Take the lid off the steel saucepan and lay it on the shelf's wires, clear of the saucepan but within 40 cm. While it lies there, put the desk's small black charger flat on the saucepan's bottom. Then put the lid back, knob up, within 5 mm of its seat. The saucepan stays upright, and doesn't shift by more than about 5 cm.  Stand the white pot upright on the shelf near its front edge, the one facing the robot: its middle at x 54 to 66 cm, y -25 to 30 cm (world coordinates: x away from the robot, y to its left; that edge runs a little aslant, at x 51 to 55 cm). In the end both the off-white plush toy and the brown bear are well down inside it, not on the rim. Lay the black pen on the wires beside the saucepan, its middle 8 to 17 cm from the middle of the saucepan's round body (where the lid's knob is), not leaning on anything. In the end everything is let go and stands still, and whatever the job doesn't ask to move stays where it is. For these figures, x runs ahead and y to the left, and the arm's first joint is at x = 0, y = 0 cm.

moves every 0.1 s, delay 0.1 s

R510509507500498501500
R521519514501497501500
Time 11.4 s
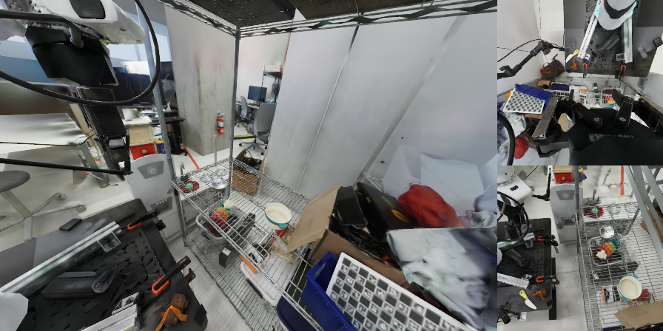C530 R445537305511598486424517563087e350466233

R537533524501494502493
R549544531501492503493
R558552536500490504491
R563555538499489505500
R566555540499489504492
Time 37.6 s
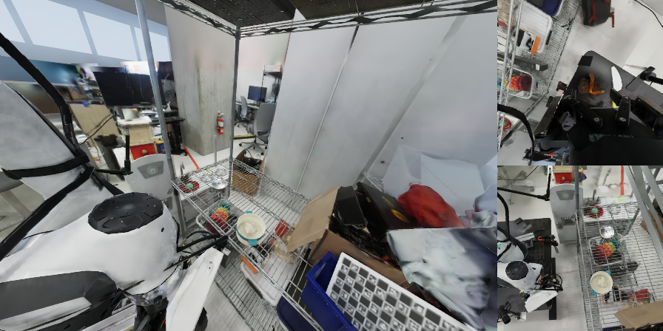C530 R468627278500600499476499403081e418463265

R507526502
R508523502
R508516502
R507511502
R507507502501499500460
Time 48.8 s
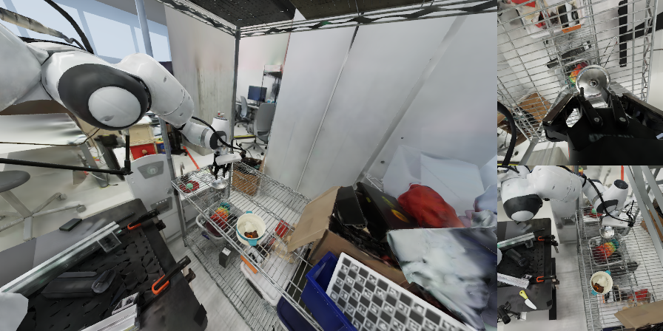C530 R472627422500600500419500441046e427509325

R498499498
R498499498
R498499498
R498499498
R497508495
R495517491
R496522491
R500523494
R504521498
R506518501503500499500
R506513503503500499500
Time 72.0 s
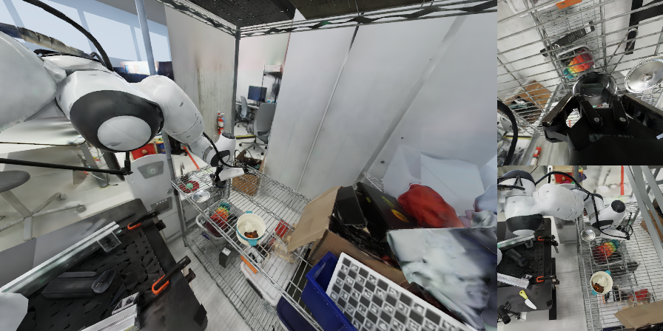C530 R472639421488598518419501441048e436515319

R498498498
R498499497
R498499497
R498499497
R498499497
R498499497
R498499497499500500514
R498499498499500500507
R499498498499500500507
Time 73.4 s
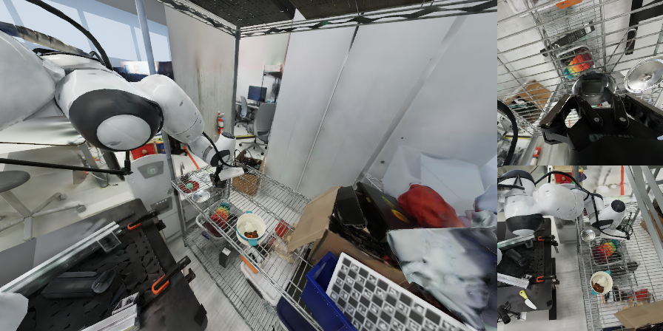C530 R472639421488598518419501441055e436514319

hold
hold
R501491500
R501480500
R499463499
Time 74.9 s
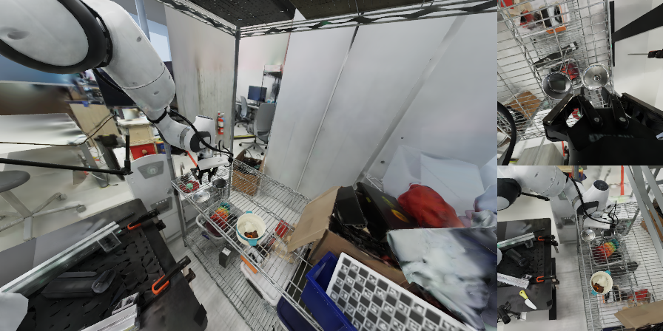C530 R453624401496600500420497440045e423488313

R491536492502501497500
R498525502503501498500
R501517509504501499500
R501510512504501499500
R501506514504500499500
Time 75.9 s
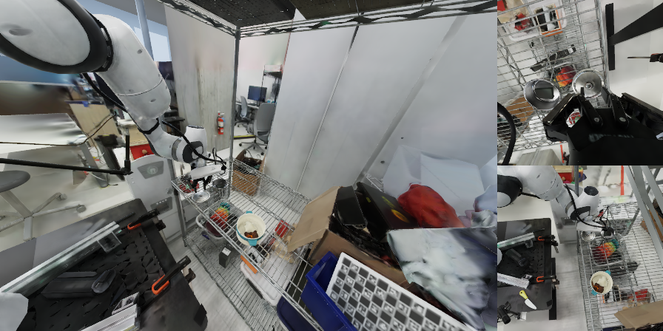C530 R449633396500600500420499440045e422488315

R502502504
R502500503
hold
hold
hold
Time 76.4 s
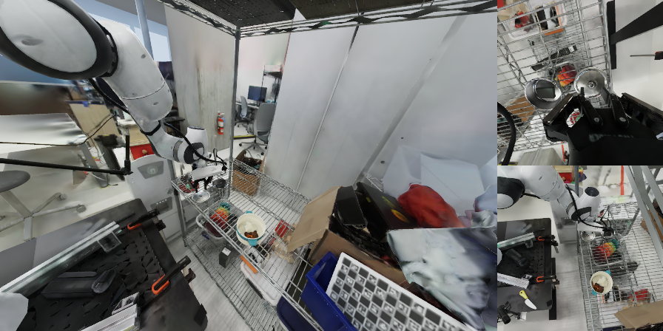C530 R450634398500600501419500441045e422490316

R499499498
R499499498
R499499498
R499499498
R499499498
R499499498
R499509497
R498518495498500500500
R499522495
R500524496
R502520500
R504517504
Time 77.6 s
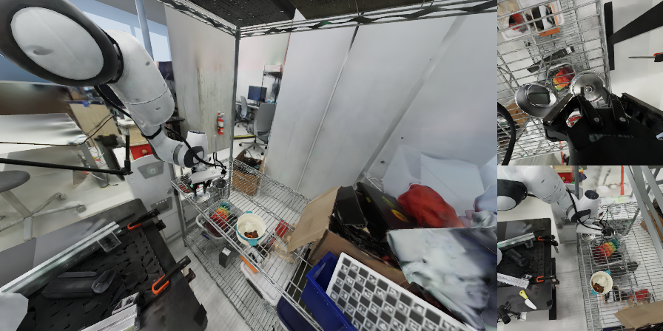C530 R449638395498600499419498441045e423492317

R504511506
R504507506
R504504506
R504503506
R504502505
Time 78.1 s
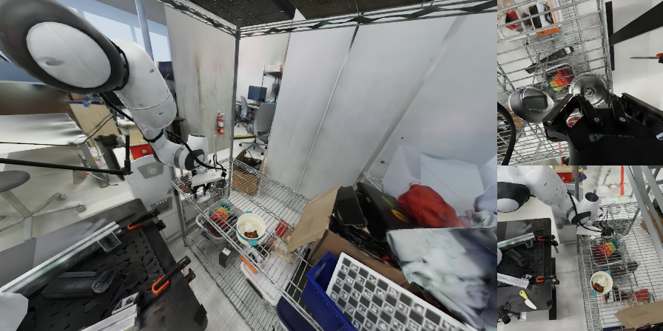C530 R449642395498600498419497441045e424495318

R503503505
R502503504
R501502503
R501501502
hold
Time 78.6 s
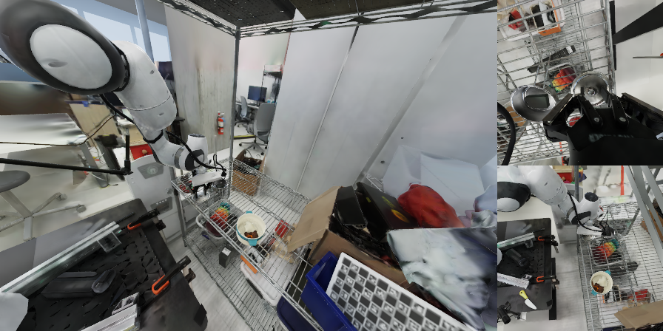C530 R449642396499600499419499441045e424495319

hold
hold
hold
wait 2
R500500499500500500460
R500500499500500500460
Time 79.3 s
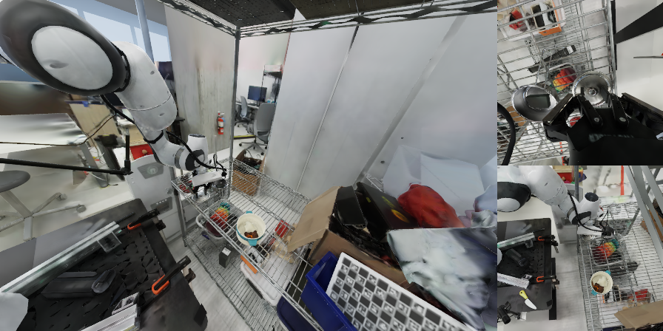C530 R450642396500600499419499441043e424495319

R500500499500500500460
R499500499500500500468
R499501498500500500478
R498501498500500500483
R498501498500500500484
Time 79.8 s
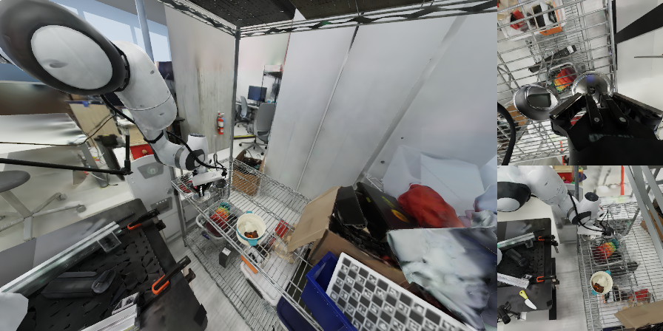C530 R450642397500600500419500441016e423495319

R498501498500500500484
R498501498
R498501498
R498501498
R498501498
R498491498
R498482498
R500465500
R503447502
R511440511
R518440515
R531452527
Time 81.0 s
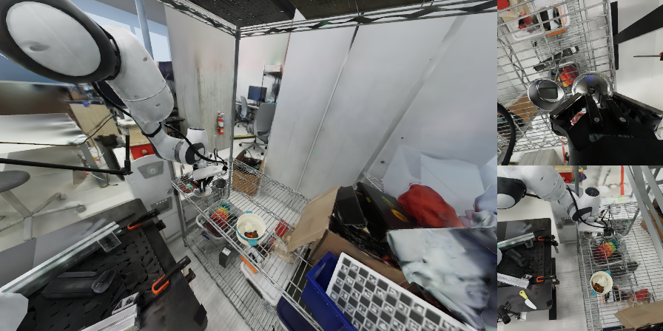C530 R452633399502600501419502441016e422491317

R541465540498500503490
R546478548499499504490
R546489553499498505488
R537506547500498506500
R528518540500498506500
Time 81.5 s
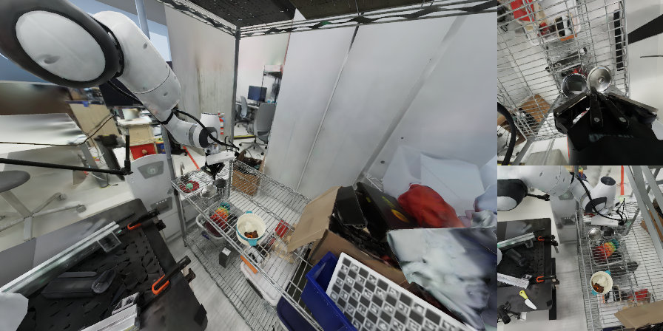C530 R467621411505600499419504442000e424493318

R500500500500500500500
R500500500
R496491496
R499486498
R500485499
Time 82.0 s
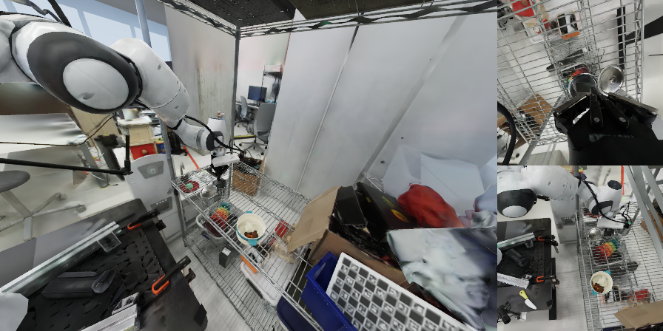C530 R471626414504600499419503442000e426502321

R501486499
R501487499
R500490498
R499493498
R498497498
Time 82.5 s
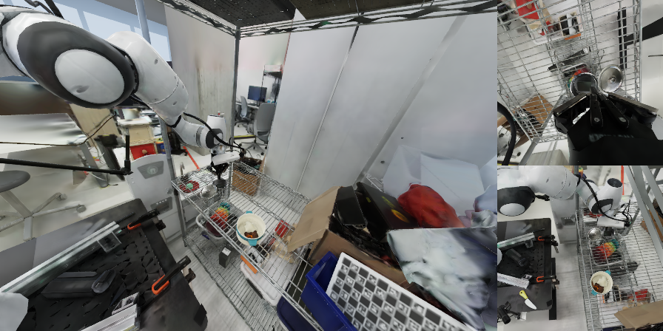C530 R471623414505600500419504442000e425500321

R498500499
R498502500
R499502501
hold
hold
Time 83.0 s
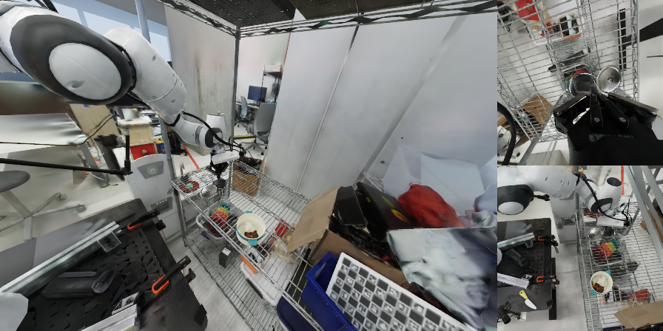C530 R471622414506600499419504442000e425498320

hold
R494504496504500499514
R489507491507500497509
R480512482512499494520
R473513473515499492511
R468513466517498490524
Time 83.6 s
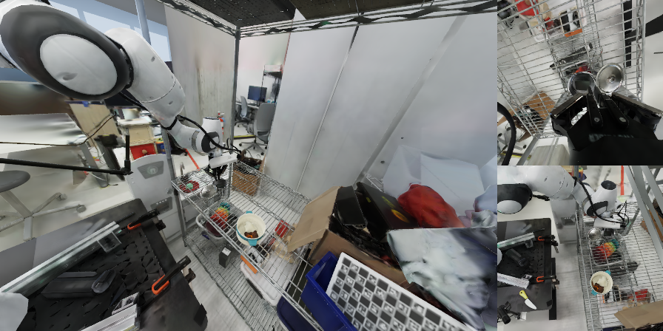C530 R468626413508599507419511443017e424496319

R465510462517498489514
R467506465515498491520
R469502470513498493512
R477497481508498496505
R485494490505498498500
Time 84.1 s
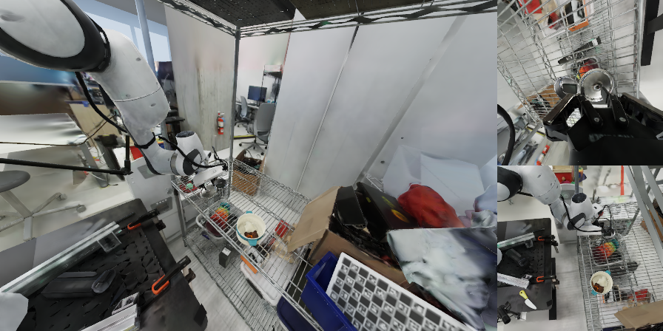C530 R460632403519595526421531447044e418490319

R491493497503498499500
R496493500502498499500
R497495500
R496496500
R495498500
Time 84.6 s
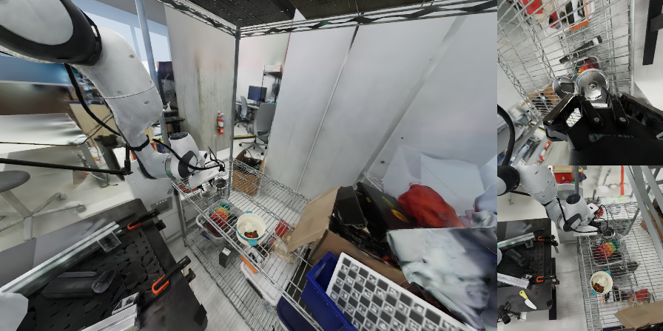C530 R458631401520594529422533447044e415488320

R496499500
R498499500
hold
hold
hold
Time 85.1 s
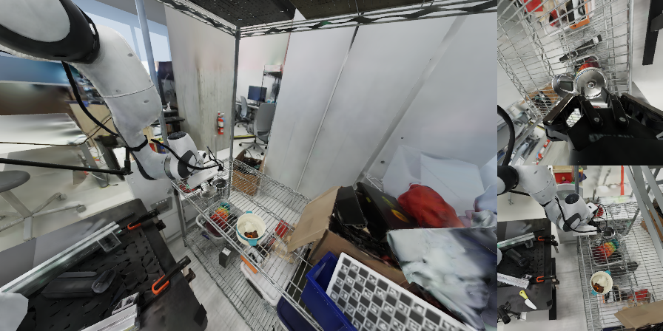C530 R457631401520593529423534446044e414488319

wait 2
R502509501
R504518502501500499500
R505523504
R505528507
R505527509
R507523512
R507517512
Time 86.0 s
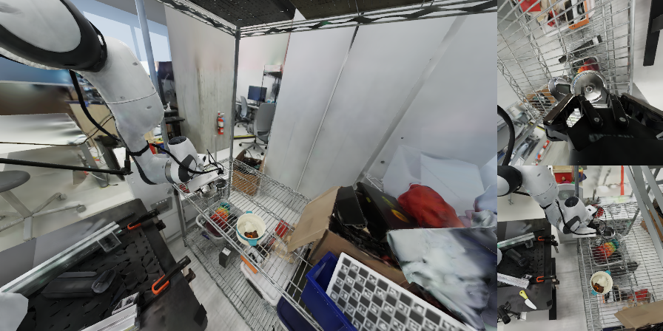C530 R457635400520593529423534446044e414490321

R507512511
R505509509
R505508508
R504508507
R504508507
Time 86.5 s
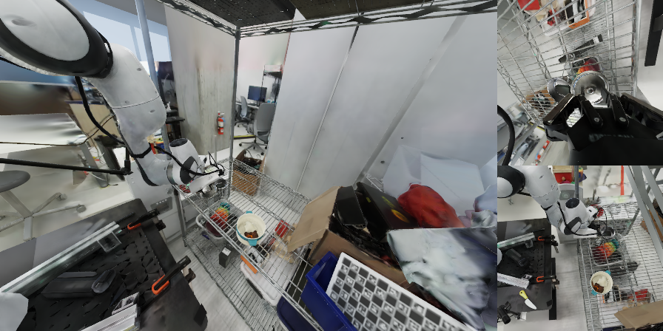C530 R457637401521593530423534446044e415492323

R504508507
R503506505
R502504503
hold
hold
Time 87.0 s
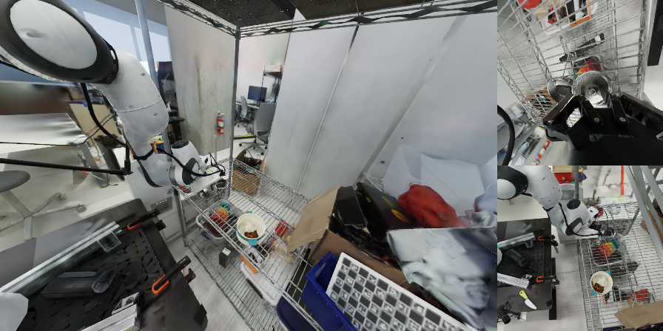C530 R459639403521593531423535447044e416495324

hold
hold
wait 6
R499501499499500500460
R499501499499500500460
R499501499499500500460
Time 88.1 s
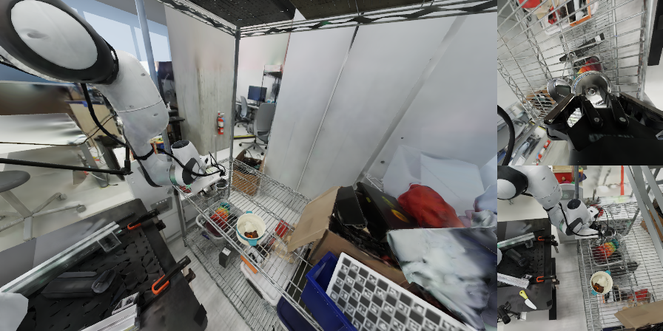C530 R459639403521593531423535447035e416495324

R500500499499500500470
R499501497499499500479
R499501497499499500484
R499501497499499500484
R499501497499499500484
R499501497
R499501497
R499501497
R499501497
R499501497
R499501497
R499501497
R499501497
R499501497
R499501497
R499501497
R499501497
R499501497
R499501497
R499501497
R499501497
R499501497
R498494497498499501490
R498486496
R502476501491499506490
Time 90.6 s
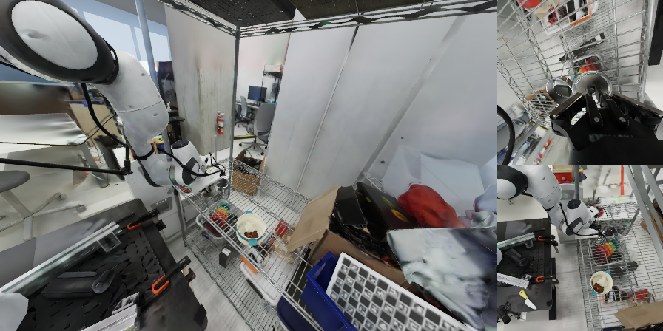C530 R459639403521593531423535447016e416495324

R507465507484499511490
R519459520481499513490
R532454533483499513490
R539462544488499511490
R538475551491499509490
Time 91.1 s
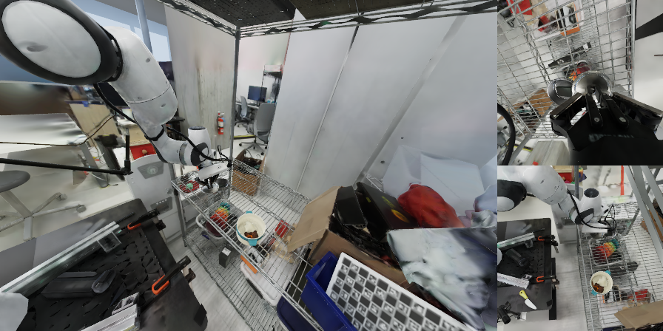C530 R461632404510599511420515442016e424492316

R535491553494499508490
R533502551495500507490
R527510541498500506490
R520513533500500504490
R513511524
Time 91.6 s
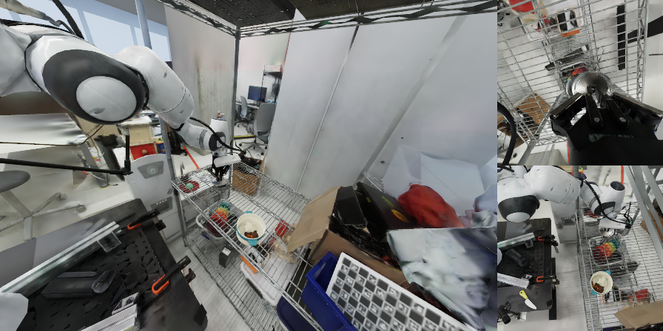C530 R472628417501600499419500441016e429506321

R509507519
R507500516
R507496514
R506493512
R505495511
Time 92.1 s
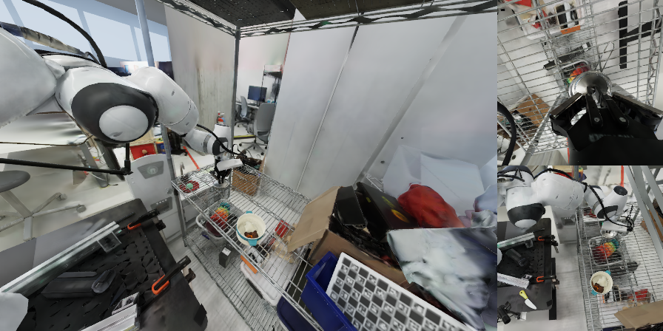C530 R473634420500600499419499441016e430514324

R505496510
R505497509
R505497509
R504497508
R504497508
R504497508
R504497508
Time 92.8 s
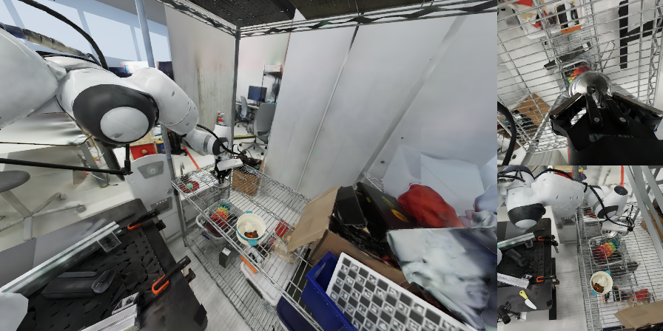C530 R474634420500600499419499441016e430515324

R504497508
R503497506
R502497504
R501497502
R500497501
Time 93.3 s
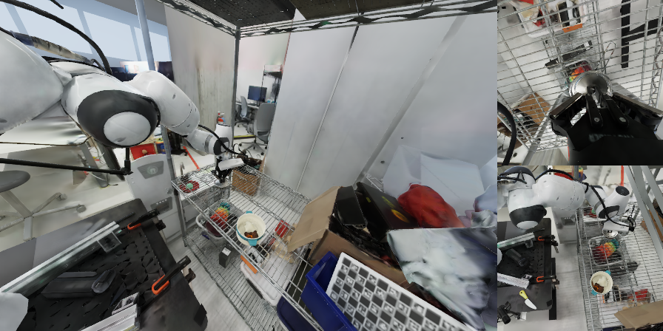C530 R475634422499600500419500441016e430517325

R499497500
R499497500
R499497499
R500498499
R500498499
R500498499
R500498499
R500498499
R501497500
R502497502
R502497504
R502497505
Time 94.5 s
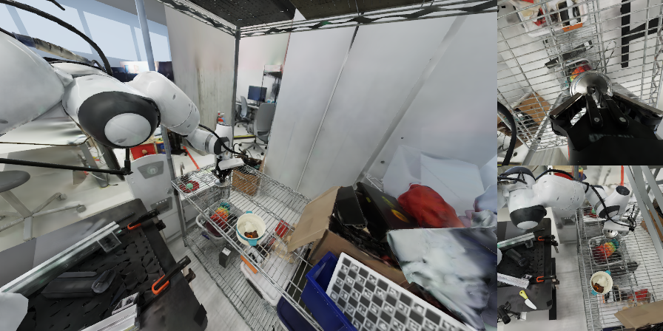C530 R475634423499600500419499441016e430517325

R502499505
R501501504
R501503503
R501504502
R501504502
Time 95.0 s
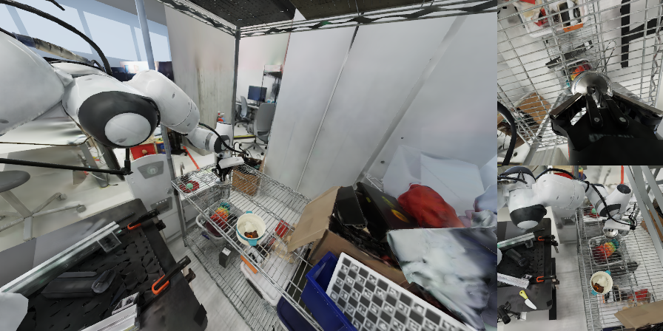C530 R475632423499600500419499441016e430517325

R501504502
R501504502
R501503502
R501502502
hold
hold
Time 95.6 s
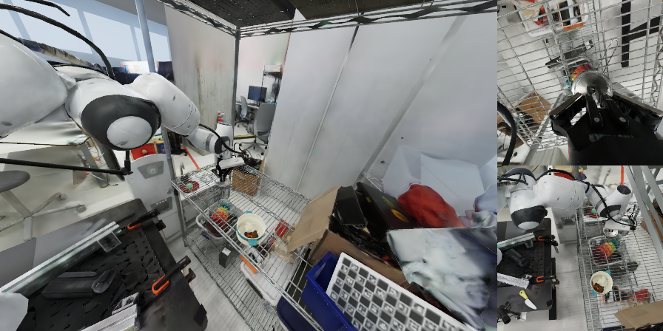C530 R475634424499600500419499441016e430518325

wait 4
R499501499
R499502499
R499503499
R499504499
R499503500499500500528
R499502500500500500528
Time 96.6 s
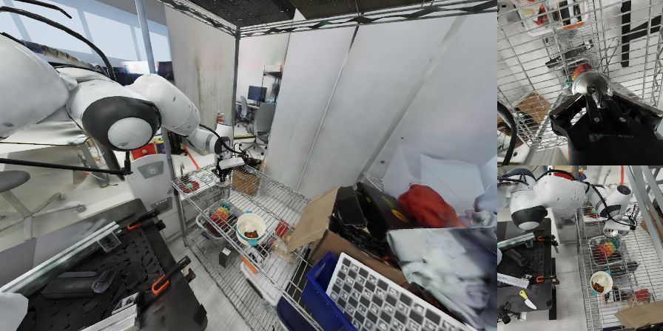C530 R475634424499600500419499441016e430519326

R500502500500500499527
R500502500500500499518
R501502500500500499509
R501502500
R502501500
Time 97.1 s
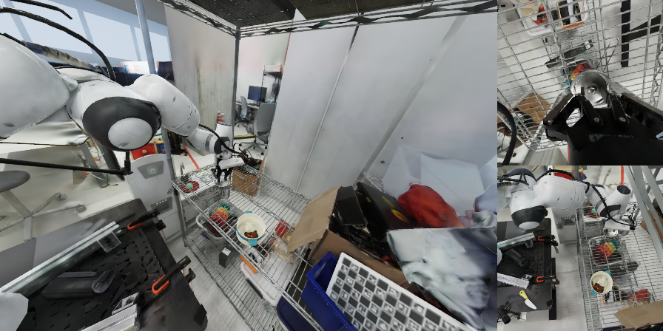C530 R475634424499600500420499441044e430519326

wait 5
R501489501
R501479501
R499463499
R497450497500501500500
R487450487499504501500
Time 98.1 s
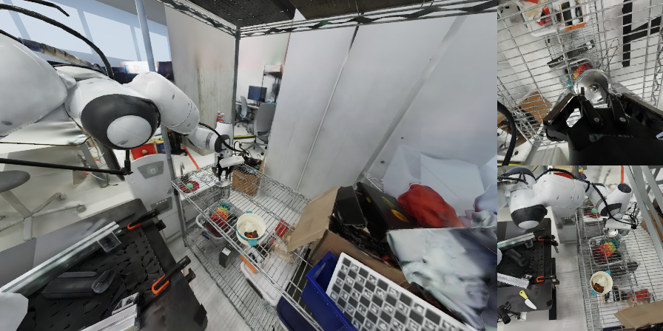C530 R476631426501600501420501441044e429517325

R476457476498507502500
R458472459497513503500
R446485445497518503500
R436493434498522502500
R431495425498525502500
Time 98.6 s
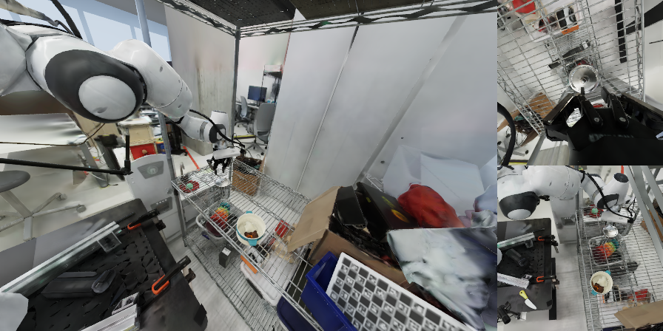C530 R468620422501600501413501450044e426503322

R428495419499526501500
R428492416499527501500
R428491415499527500500
R428490415498527500500
R428490417499527499500
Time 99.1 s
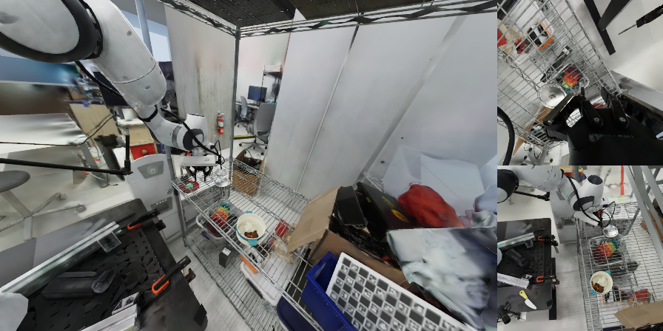C530 R445622401498600501402499478044e418484313

R428490419499528499500
R429492420499528499500
R430493420499527499500
R432496421500527499500
R433497422500527499500
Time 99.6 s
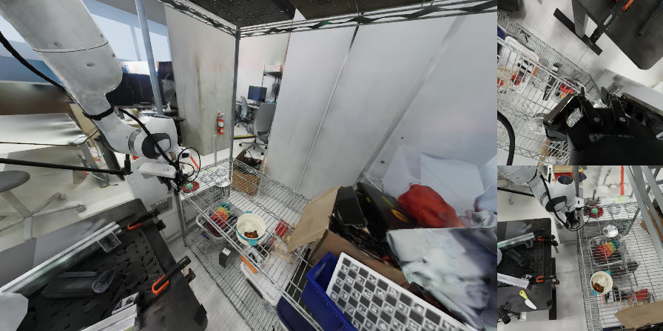C530 R421622379499600500401499510044e405471306

R434500423500527499500
R434502423500527499500
R439502428500525499500
R443502433500523499500
R456500444500519499500
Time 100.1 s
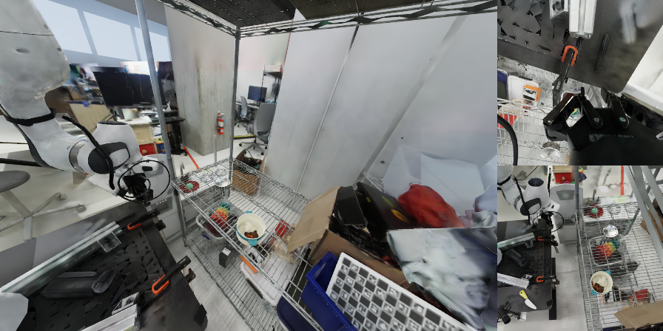C530 R397626357499600500409499541044e393465301

R466499454500515499500
R480497467500510500500
R490496476500506500500
R496495483500503500500
R498495485
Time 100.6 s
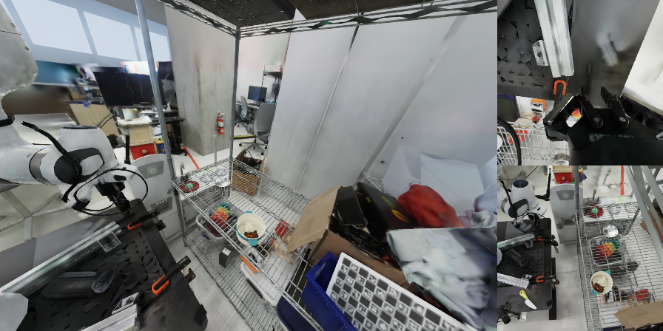C530 R387627348500600500416499554044e387463299

R497495486
R496496485
R496496487
R498496491
R499497495
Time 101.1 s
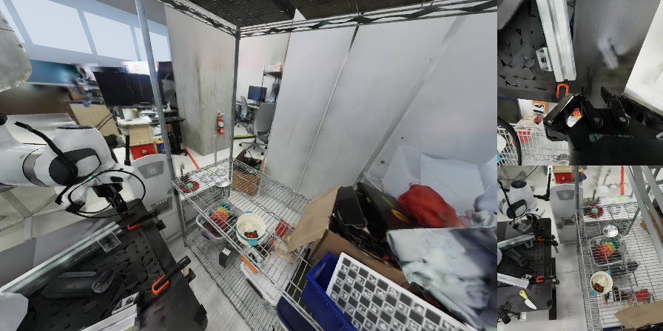C530 R387626345500600500416500555044e386462297

hold
hold
R501502502
R501502502
R501502502
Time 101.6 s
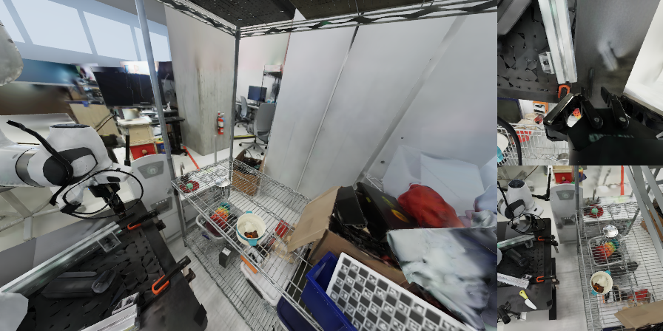C530 R386625344500600501416499555044e386461295

R501502502
R501502502
R501502502
R501502502
R501502501
R501503501
R500503500
R500502500
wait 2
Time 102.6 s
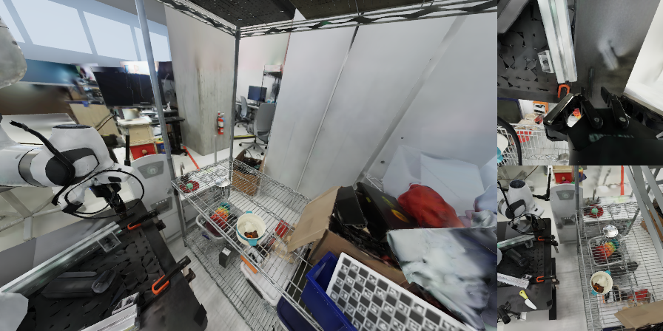C530 R387626344500600500417500555044e386462296

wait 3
R498509499500501500500
R498518499500502500500
R497523499
R497525499
R497522500
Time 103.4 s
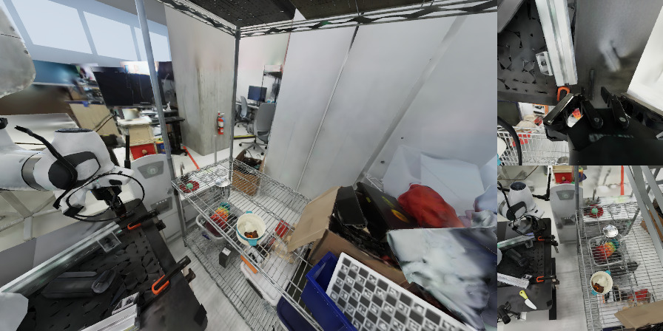C530 R386629343499600500417499555044e387463300

R498518501
R499512502
R499507503
R500503503
R500501503
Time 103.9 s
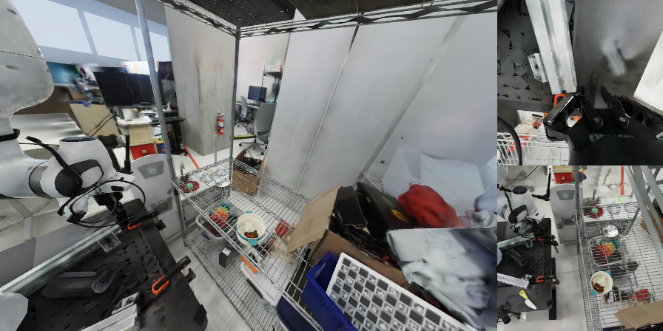C530 R386634343499600499417500555043e386468307

R500500502
R500499502
hold
hold
hold
